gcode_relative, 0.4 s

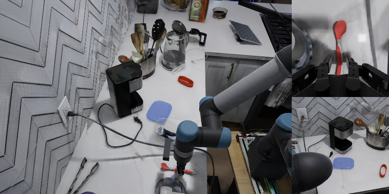R 441 178 26, 0 0 -100, 0 -100 0, 34. Camera 500 686 976, 12 -69 -71, -99 -17 -1

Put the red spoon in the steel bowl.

G91 G1 X0.0 Y0.0 Z-1.8 A0.0 B0.0 C0.0 S34.3
